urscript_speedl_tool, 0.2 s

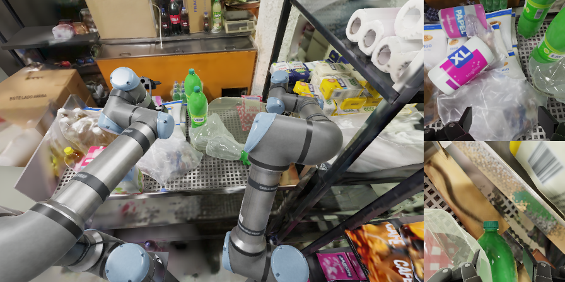R 354 805 841, 21 97 14, 76 -7 -65, 60. L -266 617 668, 0 91 42, 100 0 -1, 87. Camera 940, -1 76 65, 100 2 0

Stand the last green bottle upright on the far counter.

speedl(in_tool([0.007, -0.008, 0.027, 0.01, 0.02, 0.01]), a=5) # right
rq_move(112) # right
speedl(in_tool([0.000, 0.000, 0.000, 0.00, 0.00, 0.00]), a=5) # left
rq_move(0) # left
